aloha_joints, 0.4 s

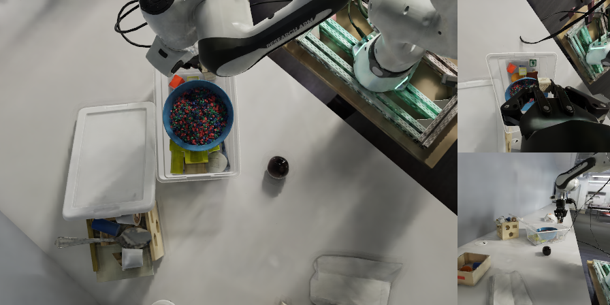R joints 17 -6 -57 -123 -1 109 -82, 368 -300 168, -11 17 -98, -70 69 20, 31. Camera 592 -45 1204, -10 -8 -99, -67 74 0
[0.299, -0.108, -0.987, -2.143, -0.025, 1.904, -1.439, 0.35]

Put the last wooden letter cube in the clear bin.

[0.260, 0.058, -1.026, -2.051, 0.060, 1.877, -1.567, 0.00]
